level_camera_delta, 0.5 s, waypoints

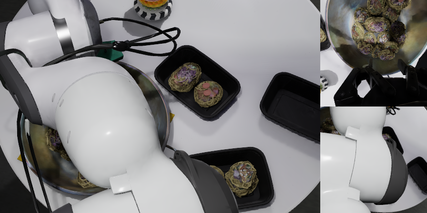R -186 942 564, -1 100 -2, -85 -2 -52, 65. Camera 1105, 0 88 47, 100 0 0

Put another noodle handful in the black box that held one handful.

R483500507500499500499
